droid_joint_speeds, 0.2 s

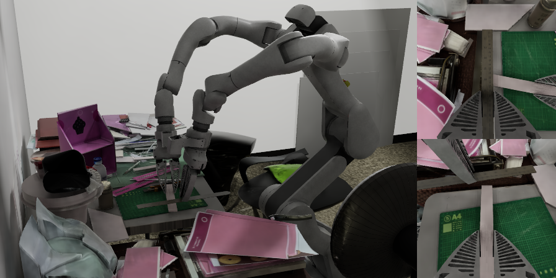R joints 55 -11 -146 -77 94 -11 25, 555 48 45, 8 46 -89, 98 -18 0, 27. L joints -60 43 133 -102 -155 24 46, 541 186 83, 24 0 -97, 0 -100 0, 24. Camera 973 1628 836, -32 -88 -34, -94 34 0

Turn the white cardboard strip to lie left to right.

[-0.41, 0.05, 0.18, 0.69, -0.75, 0.29, 0.67, 0.84, 0.00, 0.00, 0.00, 0.00, 0.00, 0.00, 0.00, 0.86]
